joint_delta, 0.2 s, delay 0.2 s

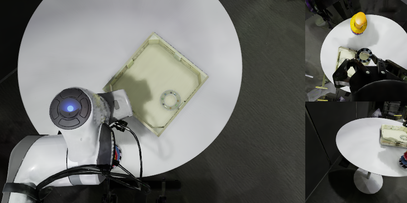R joints 15 3 -9 -128 1 131 29, 526 57 224, 0 0 -100, 39 92 0, 61. Camera 496 -78 963, 12 0 -99, 4 -100 0

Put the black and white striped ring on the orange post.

R523327538296461529514460
